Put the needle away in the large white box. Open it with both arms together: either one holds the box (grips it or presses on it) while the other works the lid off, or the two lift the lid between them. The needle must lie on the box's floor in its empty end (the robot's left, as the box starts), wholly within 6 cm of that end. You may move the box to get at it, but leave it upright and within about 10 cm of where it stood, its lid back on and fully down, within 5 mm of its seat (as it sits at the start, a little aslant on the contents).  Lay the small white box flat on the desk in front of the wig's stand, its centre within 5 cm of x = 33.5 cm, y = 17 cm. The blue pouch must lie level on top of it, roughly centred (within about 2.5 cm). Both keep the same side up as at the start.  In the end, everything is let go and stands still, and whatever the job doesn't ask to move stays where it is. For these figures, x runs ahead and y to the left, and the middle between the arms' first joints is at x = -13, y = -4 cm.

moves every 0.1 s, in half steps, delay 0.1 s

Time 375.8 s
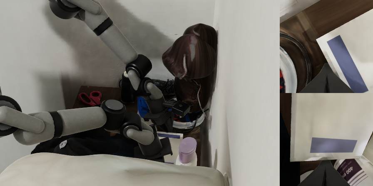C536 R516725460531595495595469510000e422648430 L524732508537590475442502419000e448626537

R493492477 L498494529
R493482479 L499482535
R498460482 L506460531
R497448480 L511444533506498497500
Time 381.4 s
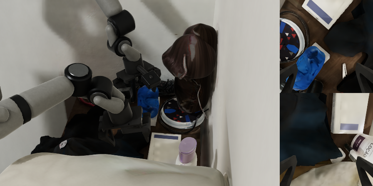C536 R494696462522597511597478494089e409634411 L501699516520598492417513446089e443590551

hold
hold
hold
hold
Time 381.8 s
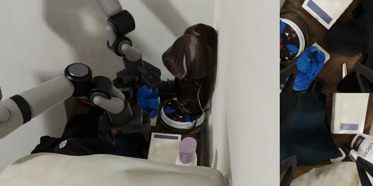C536 R494696462522597511597478494089e409634411 L501699516520598492417513446089e443590551

done
